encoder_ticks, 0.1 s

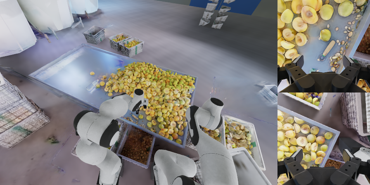R joints -12 -44 -20 -151 -14 108 22, 268 -424 717, 0 1 -100, -100 -2 0, 85. L joints -25 -2 1 -140 7 145 18, 468 31 583, 14 1 -99, -99 5 -14, 85. Camera -123 6 1545, 64 3 -76, 7 -100 2
1909,1552,1816,332,1884,3279,2293,85,1760,2027,2061,456,2129,3695,2258,85

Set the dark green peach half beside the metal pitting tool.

1909,1552,1816,332,1884,3279,2293,85,1758,2031,2060,462,2093,3682,2294,85
